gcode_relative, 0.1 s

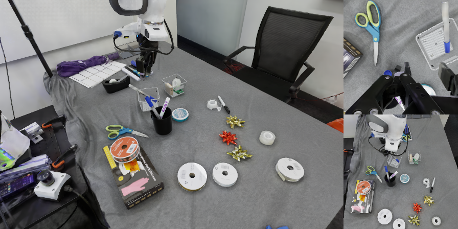R 555 -86 218, -20 11 -97, 82 57 -11, 46. Camera 264 -721 618, 40 62 -67, 82 -57 -5

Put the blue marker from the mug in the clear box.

G91 G1 X-4.9 Y-13.3 Z-2.5 A-0.9 B-1.4 C-3.6 S46.0
